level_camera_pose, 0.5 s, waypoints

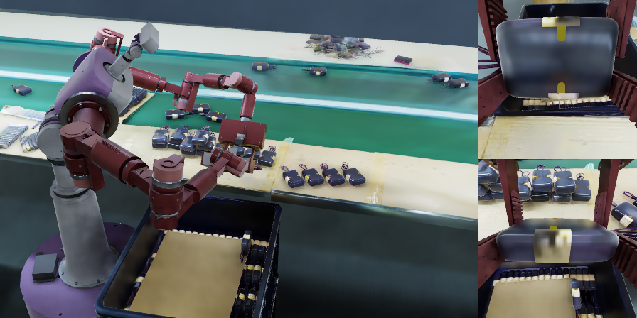R -15 1045 1481, 17 65 74, 97 1 -23, 87. L -7 1059 1514, -18 64 -75, -97 0 24, 87. Camera 1173, 0 56 83, 100 0 0
R496761620517565574597501477087 L498765628482564425403500524087

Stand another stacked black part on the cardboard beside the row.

R496761620517565574597502476046 L499763631482563425403500524092
